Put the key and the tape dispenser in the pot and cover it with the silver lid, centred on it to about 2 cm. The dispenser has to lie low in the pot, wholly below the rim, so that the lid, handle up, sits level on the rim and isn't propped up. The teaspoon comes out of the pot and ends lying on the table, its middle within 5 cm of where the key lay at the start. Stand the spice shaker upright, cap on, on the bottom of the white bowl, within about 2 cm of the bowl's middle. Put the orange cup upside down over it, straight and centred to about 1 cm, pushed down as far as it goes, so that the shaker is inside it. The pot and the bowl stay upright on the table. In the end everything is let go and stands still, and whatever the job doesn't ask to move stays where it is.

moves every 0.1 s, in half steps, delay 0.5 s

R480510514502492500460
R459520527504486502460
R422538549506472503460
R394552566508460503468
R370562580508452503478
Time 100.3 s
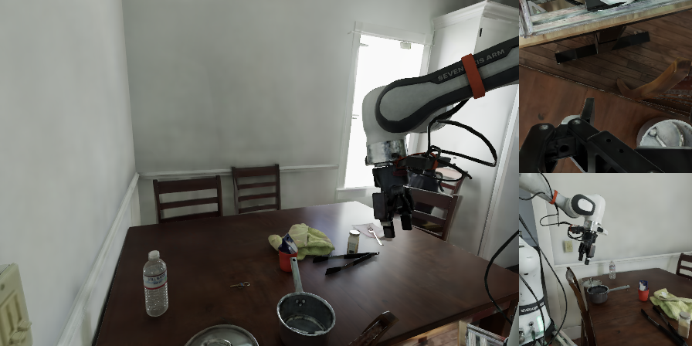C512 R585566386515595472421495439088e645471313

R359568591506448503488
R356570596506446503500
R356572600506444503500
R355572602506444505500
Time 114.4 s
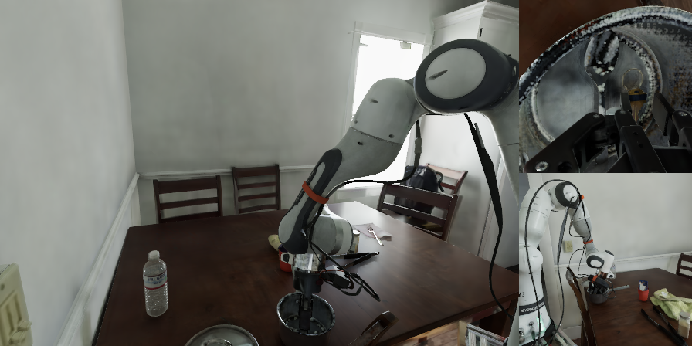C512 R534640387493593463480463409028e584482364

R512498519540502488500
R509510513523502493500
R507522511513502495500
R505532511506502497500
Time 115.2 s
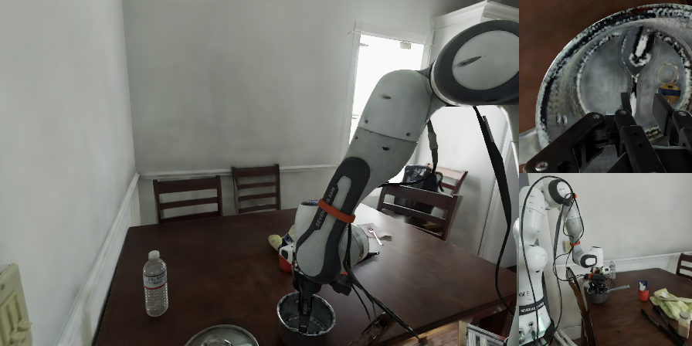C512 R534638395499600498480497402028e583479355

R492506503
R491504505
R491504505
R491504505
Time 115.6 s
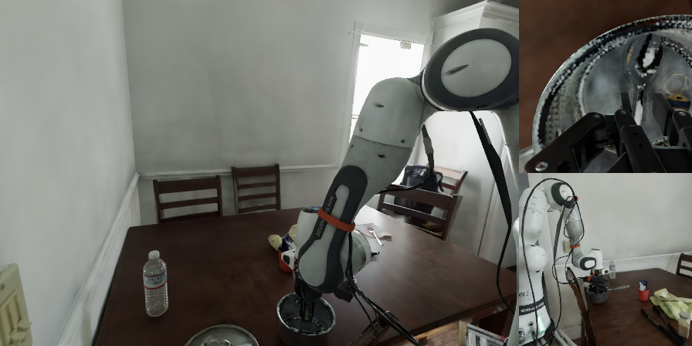C512 R536642395500600500480500402028e581481356

R491504505
R492504503
R496504504
R498504502
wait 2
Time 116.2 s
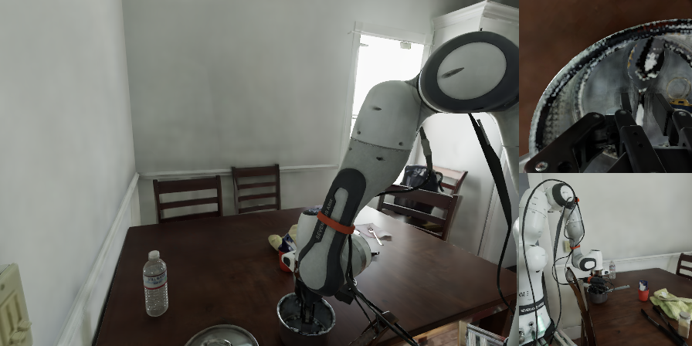C512 R536643395500600500479500402028e580481357

hold
hold
R502498498
R502498498
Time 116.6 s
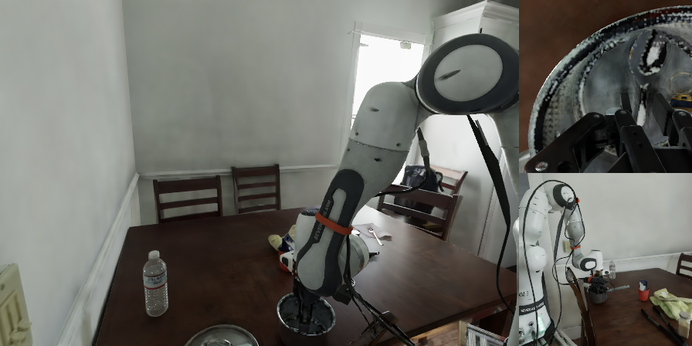C512 R535643396500600500479500402028e579482357

R502498498
R502498498
R502496498
R502498498
R502498498
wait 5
R500496500500500500471
R500496500500500500471
R500496500500500500474
R500496500500500500484
R500496500500500500490
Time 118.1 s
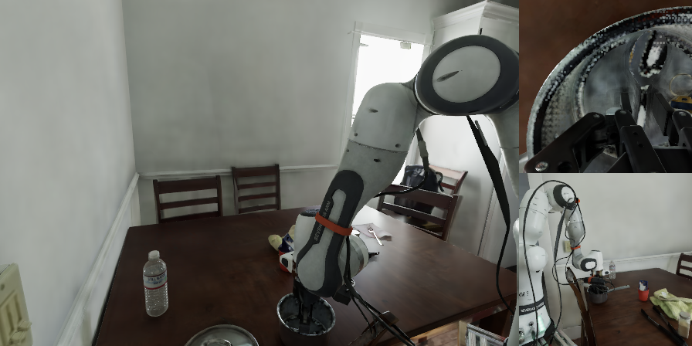C512 R535644396500600500479500402028e579482357

R500496500500500500490
R506470497500500500490
R511444493
R511402493
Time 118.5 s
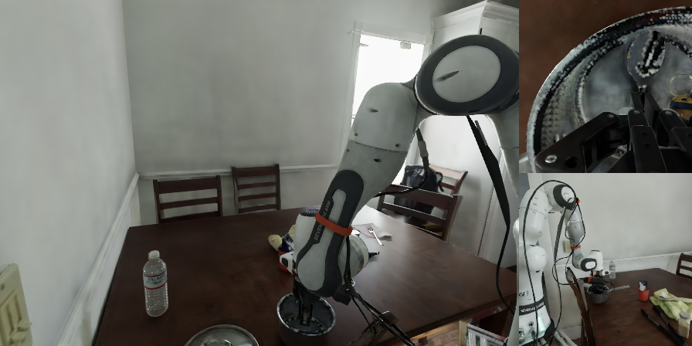C512 R535644396501600500479500402009e579482357

R510370487
R508350483
R508342481
R479380510
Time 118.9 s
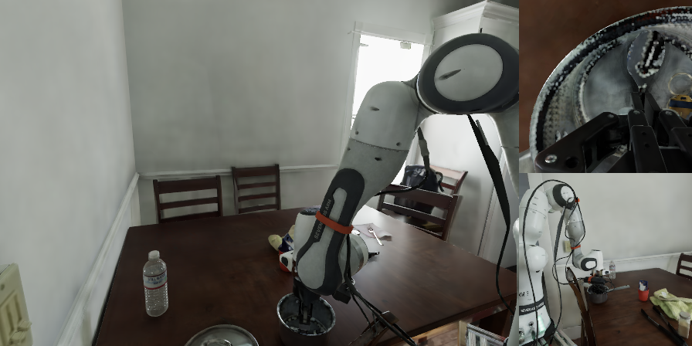C512 R535642396501600500479500402009e581481356

R449422542
R414468583
R384504616
R366526636
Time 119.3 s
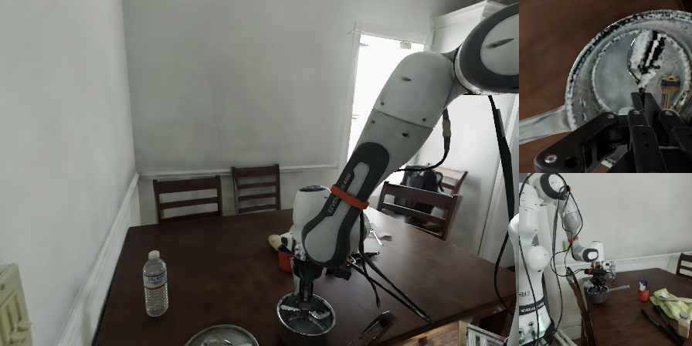C512 R535626398502600500479501402009e592473351

R356542647
R350554648
R345560643
R343580637496496500490
